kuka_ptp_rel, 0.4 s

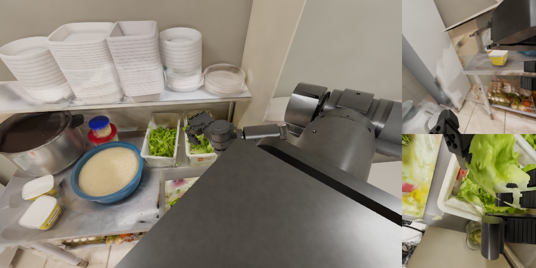R joints -99 60 -126 106 122 67 76, 447 -535 184, -10 -1 -100, -53 85 4, 48, tips -58 -62 139, -75 -126 141, -43 -128 132, -6 -90 64. L joints -89 -73 -125 74 -69 -108 4, 437 390 193, 80 33 -50, 32 -94 -11, 129, tips -62 47 147, -94 191 126, -74 219 119, -11 105 32. Torso joints 353. Base. Head -48 48. Camera 36 -44 893, 43 -53 -73, -77 -64 1

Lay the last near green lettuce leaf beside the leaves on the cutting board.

R: PTP_REL {A1 -0.57, A2 15.25, A3 -6.81, A4 12.01, A5 6.80, A6 14.50, A7 -18.33}
R: GRIP(46.7)
L: GRIP(129.0)
